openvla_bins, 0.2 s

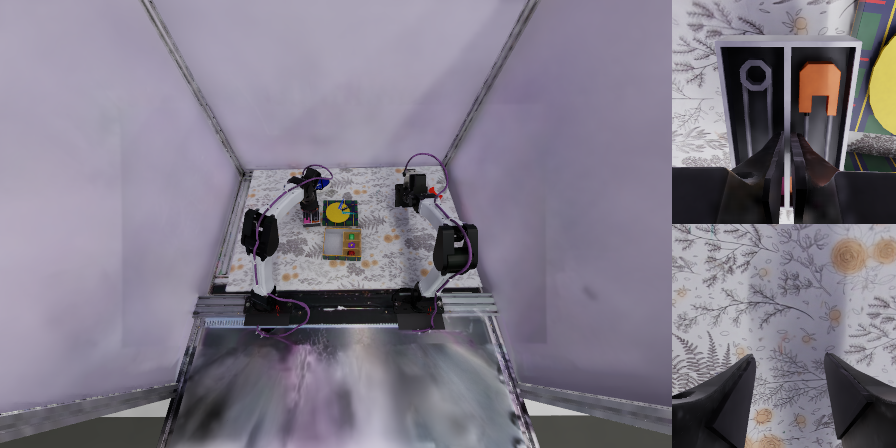R 309 -107 1031, -2 -25 97, 100 -5 1, 50. L -119 -64 1036, -2 14 99, 100 -9 3, 4. Camera 958, -2 -50 -86

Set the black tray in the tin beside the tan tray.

128 128 128 128 128 128 152 139 136 116 125 130 131 0
